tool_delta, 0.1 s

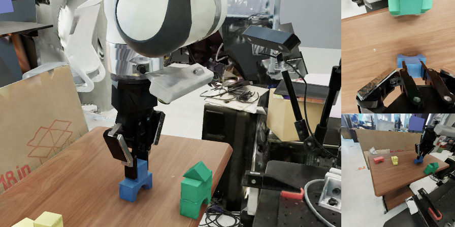R -58 317 607, -1 100 0, -51 0 -86, 29. Camera 367, 0 34 94, 100 0 0

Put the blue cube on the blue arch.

R499501501500500500471
